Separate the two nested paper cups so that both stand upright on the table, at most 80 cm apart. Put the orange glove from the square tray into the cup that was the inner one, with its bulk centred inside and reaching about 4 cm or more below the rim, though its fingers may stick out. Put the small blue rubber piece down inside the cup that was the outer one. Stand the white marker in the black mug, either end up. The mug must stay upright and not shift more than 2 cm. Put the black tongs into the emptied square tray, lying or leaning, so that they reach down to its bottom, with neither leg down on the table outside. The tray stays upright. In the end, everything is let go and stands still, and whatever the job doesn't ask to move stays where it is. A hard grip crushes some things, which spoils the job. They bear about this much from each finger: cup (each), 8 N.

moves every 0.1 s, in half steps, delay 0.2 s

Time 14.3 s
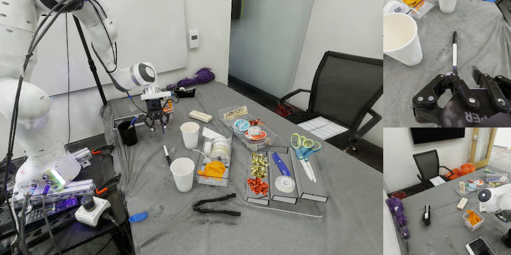C535 R454640439518574436405495468037e393496427

R521474491491502488500
R518474490491502488500
R515478492491502490500
R509486496494500493500
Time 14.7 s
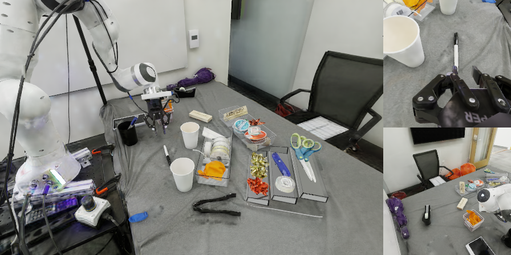C535 R456639439519573434405497469037e393496427

R506492499
R501496498
hold
hold
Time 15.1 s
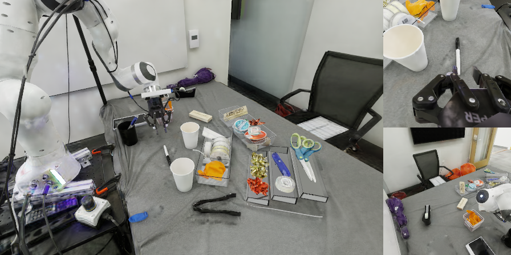C535 R457637438522570432405500469037e393496427

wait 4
R502510489
R506520480
R512538462
R517556451
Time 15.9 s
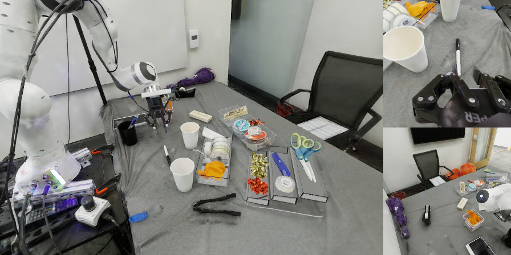C535 R457637436522569431405499469037e393497428

R518568455
R516572461
R510570479506500501500
R506566492506500501500
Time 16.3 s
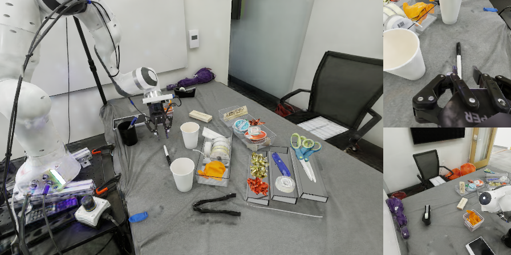C535 R459644429522569431405499469037e395499430

R502556501506500501500
R504546507506500501500
R506536509506500501500
R509530510506500501500
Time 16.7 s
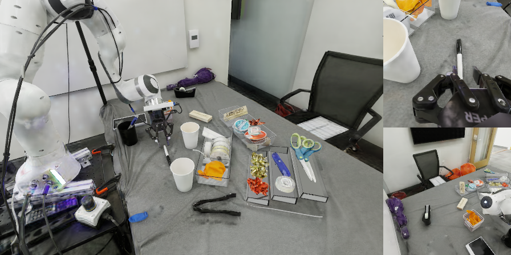C535 R459650428522569431405499469037e398503432

R509528510506500501500
R509528510506500501500
R509528510506500501500
R506530509506500501500
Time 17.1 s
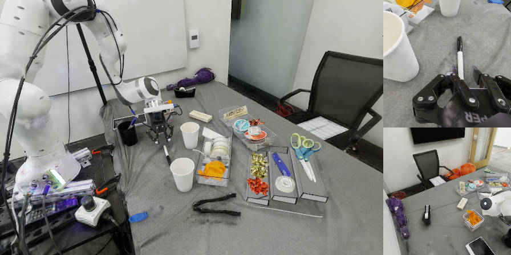C535 R459651428522569431405499468037e398504433

R506528509506500501500
R506526509506502501500
R506524509506502501500
R506522509506502501500
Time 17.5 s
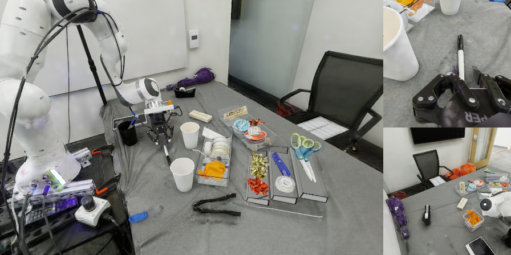C535 R459653428522568431405499468037e399505434

R506520509506502501464
R504520509506500501464
R504516507506500501466
R501512504504500501475
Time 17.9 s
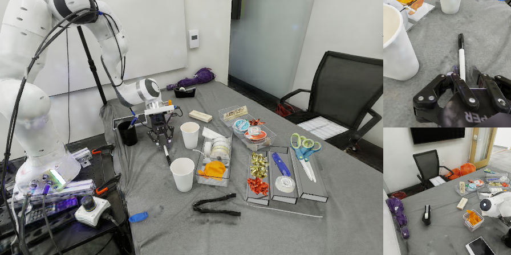C535 R460654428523569432405500468020e399505434

R497510503502500501485
R494510501502500501491
R494510501502500501491
R494510501502500501491
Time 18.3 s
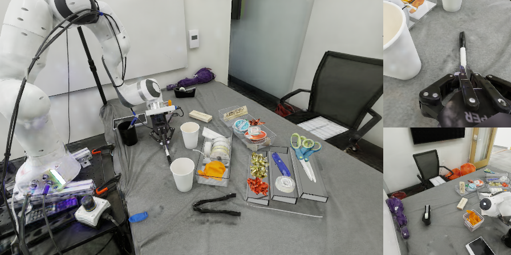C535 R461654429523570432405500469010e400505433

R494510501
R494510501
R494510501
R494510501
R494510501
R494510501
R494510501
R494510501
R494510501
R494510501
R494510501
R494510501
R494510501
R494510501
R494510501
R494510501
R494510501
R498494500
R502478501
R507448503
R511416502
R506378501
R499348496
R488334493
R477330489499500506491
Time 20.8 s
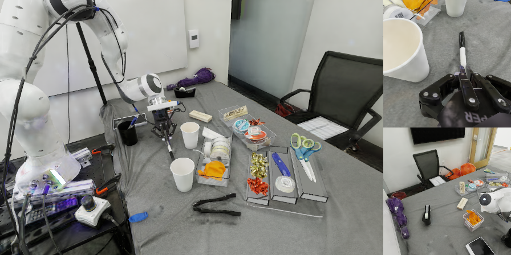C535 R466641431524570433405503469010e397499427

R460326489509496512491
R448324490518494516491
R435318493531488519491
R427312495540486523491
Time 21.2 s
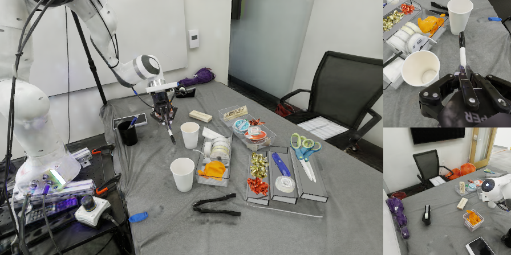C535 R466618432524574437406503467010e387487412

R414314502550480529491
R405318508557476532491
R392344523566472538491
R385370535574468542491
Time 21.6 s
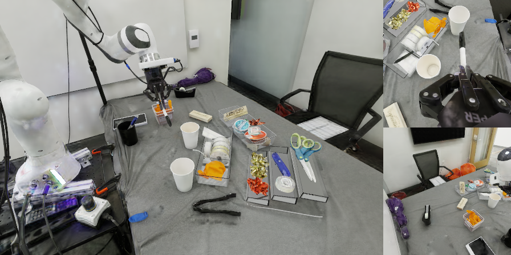C535 R460592436519589459408502460010e373479388

R373396538577466548491
R364412542578464552491
R349430538577462556491
R337444534577460558491
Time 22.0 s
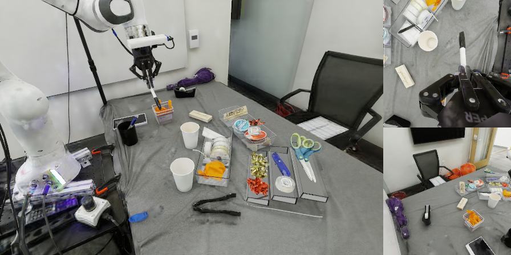C535 R449576441506600493413501451010e362479368

R332498521575460558491
R332546509574460561491
R344588500567464556491
R357606496559468550491
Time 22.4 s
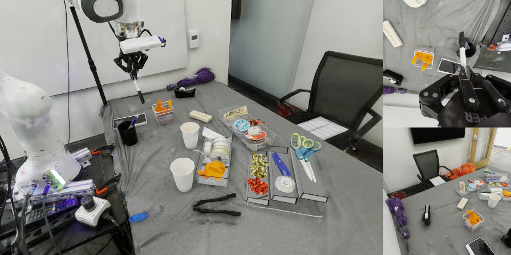C535 R429574443474592529423498436010e358485350

R386596504548474540491
R408582509542480531491
R432554516532484521491
R451538518524488515491
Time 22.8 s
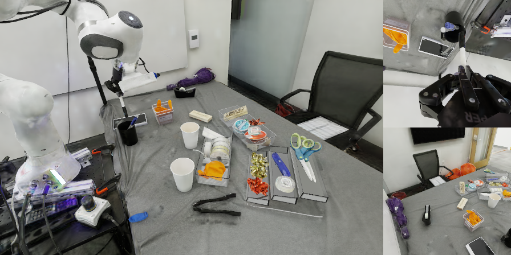C535 R416589440454579541430496429010e361488343

R467518518516490508491
R476508520514492505491
R480502519511494504491
R482500519511494504491
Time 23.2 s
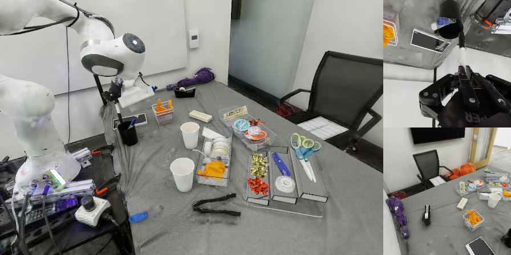C535 R412593440449574545432497427010e364489341

R482500519511494504491
R482500519511494504491
R483500514509496504491
R490500509505498503491
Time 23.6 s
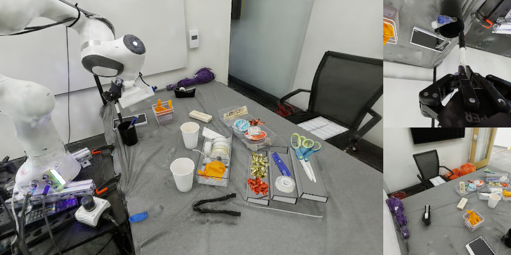C535 R411593441448572546433499426010e365489341

R495500503
hold
hold
hold
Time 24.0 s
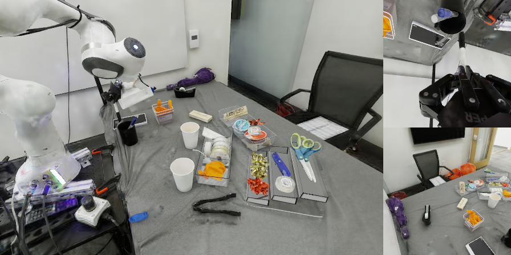C535 R410593442447571547434500425010e366489341

R500514500500506500491
R501526498500512500491
R501546496500522500491
R498558492500528500491
R498570490498524500491
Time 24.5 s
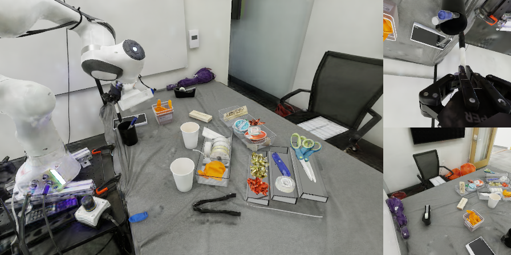C535 R410596443450571550430500429010e366489341

R495576489498518500491
R498582490498510500491
R499588494
R501580496
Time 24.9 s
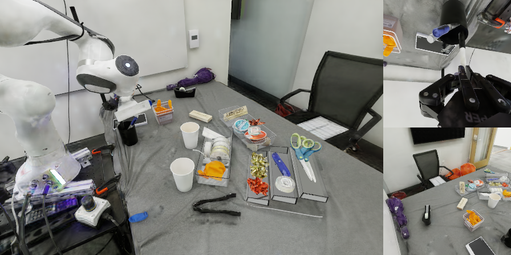C535 R410607442456570556422501437010e369488343

R503572495
R505556495
R507542496e542484558
R510524498498498499520e525486544
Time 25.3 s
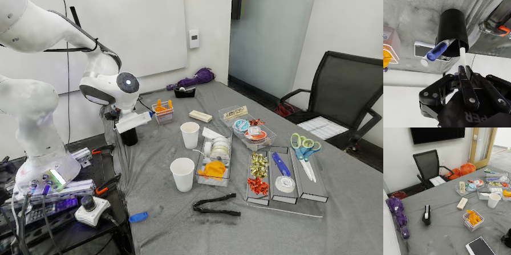C535 R409619442456570556421500438010e378486349

R510512498498498499520
R508504498498498499520
R508500498500498500511
R506498501
